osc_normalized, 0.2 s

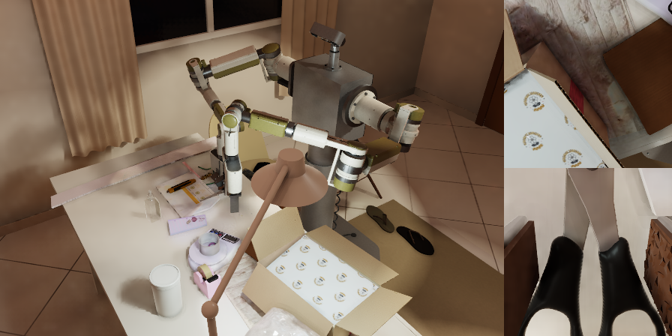R 410 -166 79, 0 0 -100, 3 -100 0, 42. L 592 204 342, 0 0 -100, -43 -90 0, 83. Camera 1218 1230 1292, -47 -68 -56, -83 56 0

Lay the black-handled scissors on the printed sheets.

[0.174, -0.262, -0.005, 0.007, 0.002, 0.045, 0.34, 0.000, 0.000, 0.000, 0.000, 0.000, 0.000, -1.00]
